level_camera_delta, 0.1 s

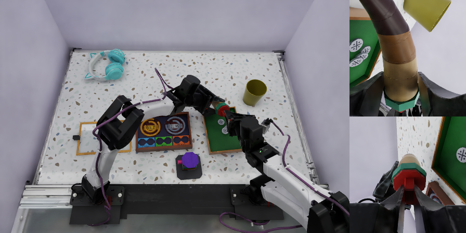R 223 823 462, -2 41 91, 6 91 -41, 14. L 196 849 516, 80 52 29, 34 -79 51, 49. Camera 964, 1 88 48, 100 -1 0

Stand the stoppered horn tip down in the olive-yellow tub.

R499504498501498500486 L499503500499500501458
